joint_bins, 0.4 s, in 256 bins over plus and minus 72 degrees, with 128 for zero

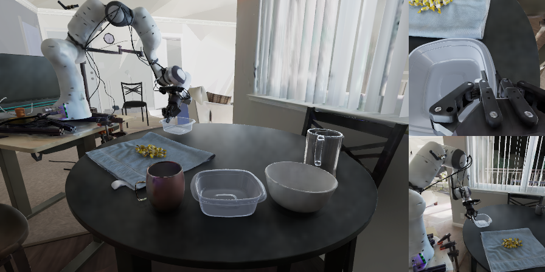R joints 17 43 19 -108 -47 105 -6, 453 163 58, -8 -71 -70, -97 23 -12, 17. Camera 1003 -863 313, -29 91 -29, 95 30 0

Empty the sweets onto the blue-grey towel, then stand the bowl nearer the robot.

127 128 129 128 127 128 129 0
